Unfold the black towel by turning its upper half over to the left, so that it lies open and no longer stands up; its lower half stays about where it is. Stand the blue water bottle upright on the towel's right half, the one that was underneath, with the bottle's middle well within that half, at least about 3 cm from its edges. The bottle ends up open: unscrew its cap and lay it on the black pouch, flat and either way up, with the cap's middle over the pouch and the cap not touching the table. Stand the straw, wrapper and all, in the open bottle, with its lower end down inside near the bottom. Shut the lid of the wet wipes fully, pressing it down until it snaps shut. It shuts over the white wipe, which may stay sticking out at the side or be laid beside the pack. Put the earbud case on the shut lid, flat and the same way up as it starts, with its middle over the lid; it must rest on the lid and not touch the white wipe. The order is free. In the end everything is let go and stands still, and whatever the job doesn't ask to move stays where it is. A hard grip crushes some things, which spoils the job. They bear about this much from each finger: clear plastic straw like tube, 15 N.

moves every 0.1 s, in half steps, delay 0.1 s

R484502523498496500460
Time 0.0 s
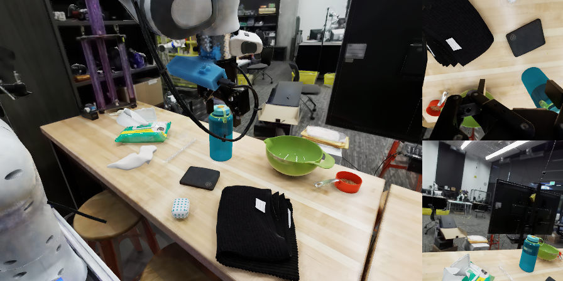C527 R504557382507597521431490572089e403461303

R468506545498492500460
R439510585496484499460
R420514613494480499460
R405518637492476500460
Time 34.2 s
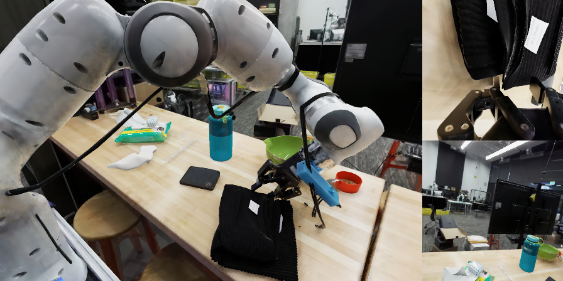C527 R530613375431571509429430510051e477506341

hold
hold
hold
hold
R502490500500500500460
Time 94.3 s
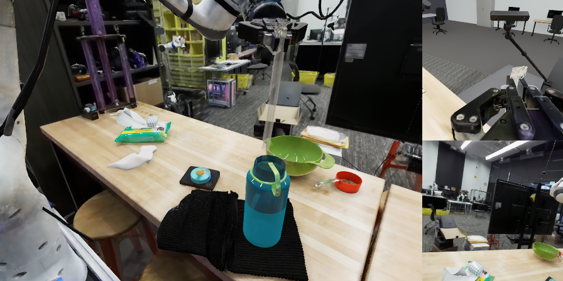C527 R525507343496522402400497504011e439470343

R508482488494490491500
R508484490496490491500
R510484490496490491500
R509488492496492493500
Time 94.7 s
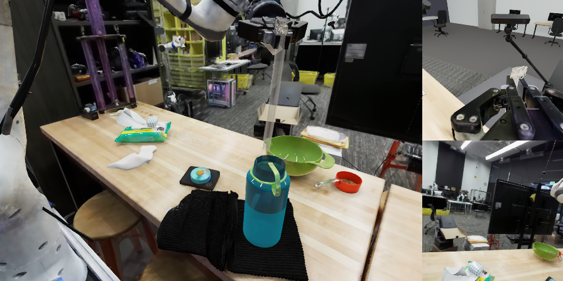C527 R525506342497520402400497502011e438470342

R505492495499494494500
hold
hold
hold
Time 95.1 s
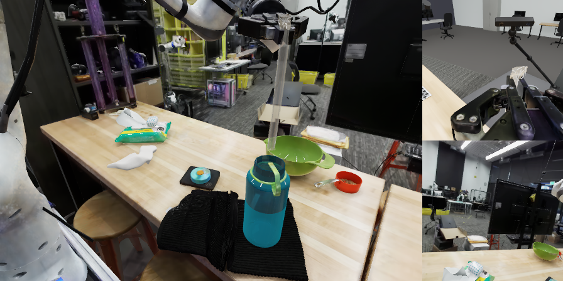C527 R526504341501519402400499499011e436468341

R500504502
R500504502
hold
hold
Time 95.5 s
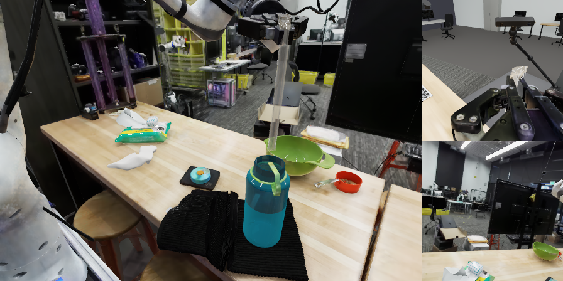C527 R526504341501519402400500499011e436468341

hold
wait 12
R500522502
R500546502
R500572502
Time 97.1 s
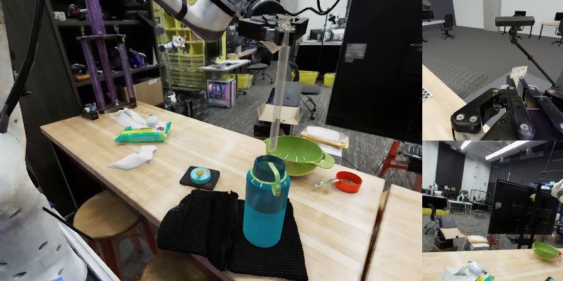C527 R526505341501519402400501499011e437469341

R500588498
R497608496
R495620495
R495636493
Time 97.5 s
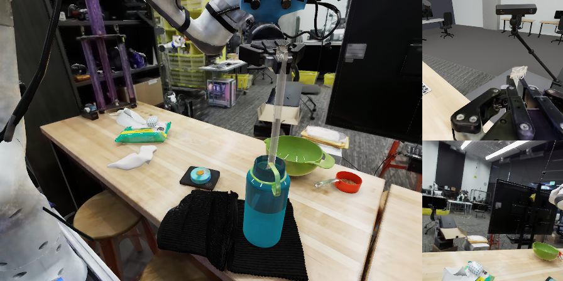C527 R527518342501520402400501499011e440471343

R493646493
R493648493
R493646493
R493624493
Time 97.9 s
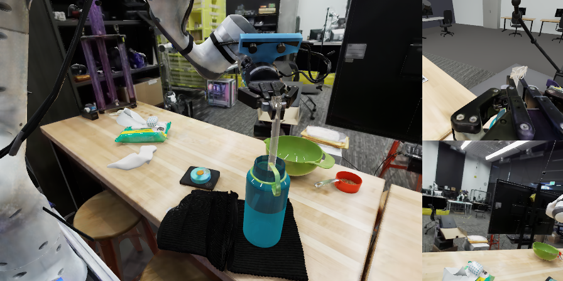C527 R527540343501519402400501499011e445474346

R493602493
R493574493
R493556495
R491534496
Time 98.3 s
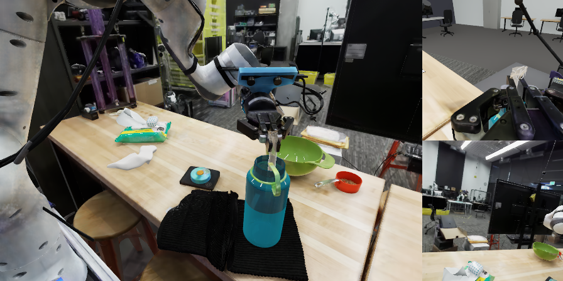C527 R527555342501518402400501499011e450479349

R491518496
R491508496502500502534
R491504496502500502534
R491504496502500502531
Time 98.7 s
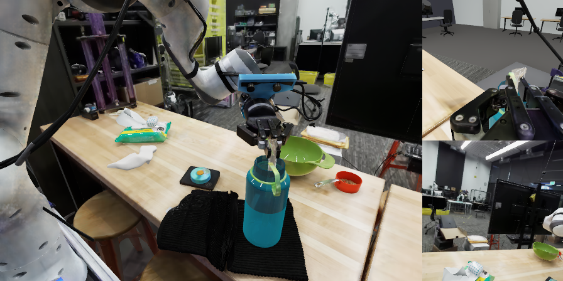C527 R527558342501518402400501499019e451480350

R491502496500500500521
R493500495500500500511
R493498495
R495496497
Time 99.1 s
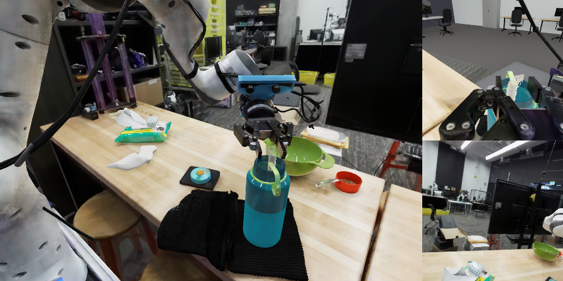C527 R527559342500519402400500500045e451480350

R497496496
R498496498
hold
hold
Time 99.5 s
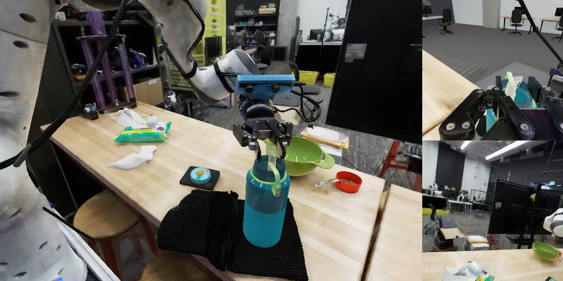C527 R526559342501519402400500499045e450479350

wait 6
R501492524
R502484551
R502462583
R501440610
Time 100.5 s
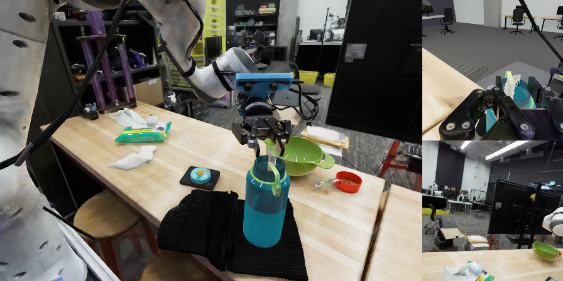C527 R526558345502520402400501498045e449479351

R500418604496504503500
R501408589497506507500
R502420563497506507500
R506436540498506509500
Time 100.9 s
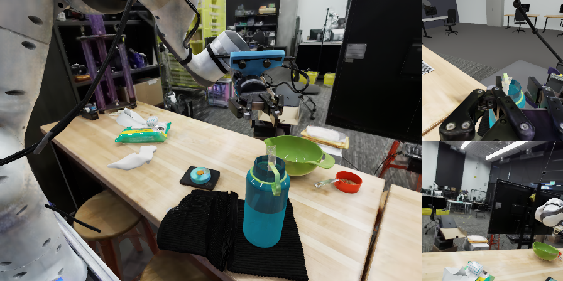C527 R525546358504521402400504497045e447480355

R507462523495506507500
R504480511493506507500
R504492507493506507500
R503496506493504507500
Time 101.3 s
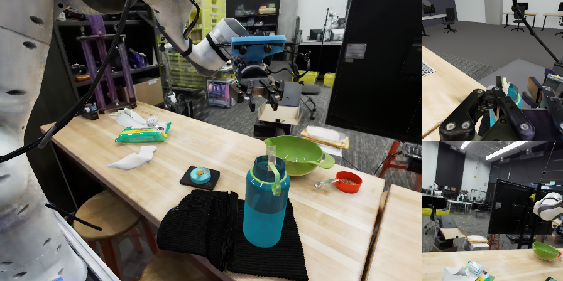C527 R526540362503522402400503498045e447481356

R503496506493504507500
R503494506493504507500
R503494506495502505500
R505496505
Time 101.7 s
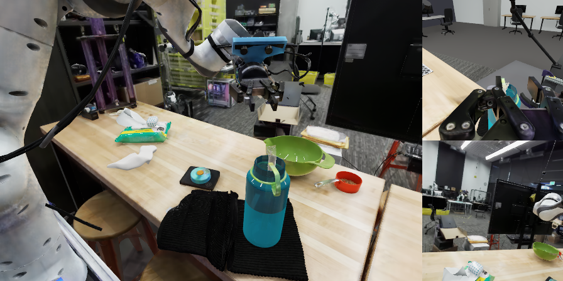C527 R525540362501520402400501499045e448482356

R505496503
R504496501
R502496500
hold
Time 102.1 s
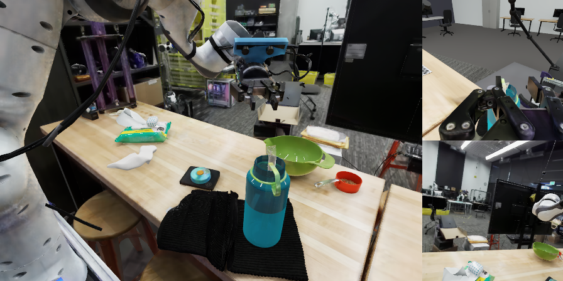C527 R526540363500519402400500500045e449483358

hold
hold
hold
hold
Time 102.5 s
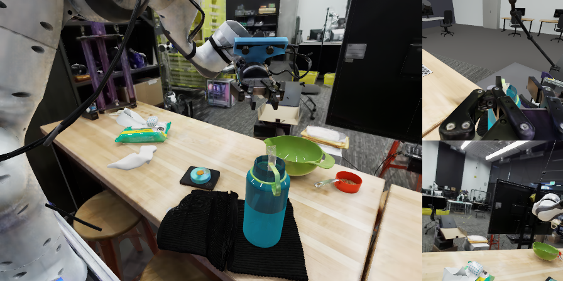C527 R526539363501519402400500499045e449483357

hold
hold
hold
hold
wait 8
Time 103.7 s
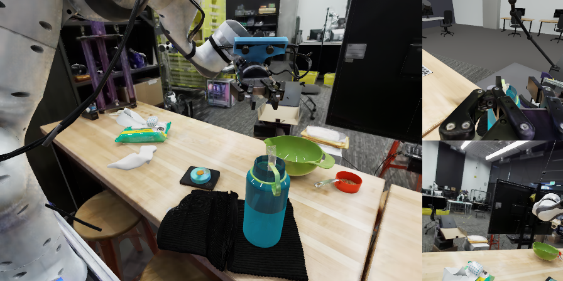C527 R526539362501519402400500499045e449483357

hold
